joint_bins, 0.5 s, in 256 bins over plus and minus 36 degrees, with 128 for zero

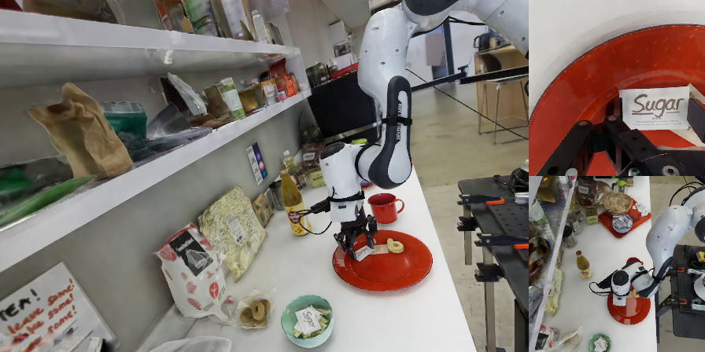R joints -17 36 21 -129 -40 156 -95, 495 76 12, -2 -3 -100, -72 -69 4, 61. Camera 346 746 537, 48 -83 -29, -87 -40 -31

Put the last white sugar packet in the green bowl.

118 111 142 122 144 116 125 63
